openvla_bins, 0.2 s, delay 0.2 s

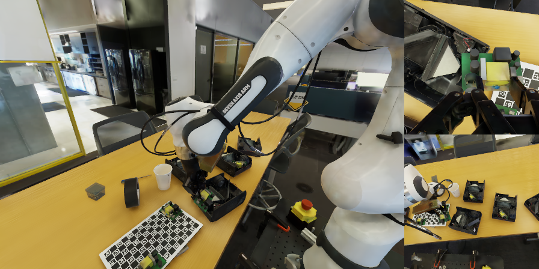R -5 210 606, 20 89 41, -44 46 -77, 35. Camera 603, 4 -91 -42

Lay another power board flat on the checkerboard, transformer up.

112 144 121 112 147 110 0
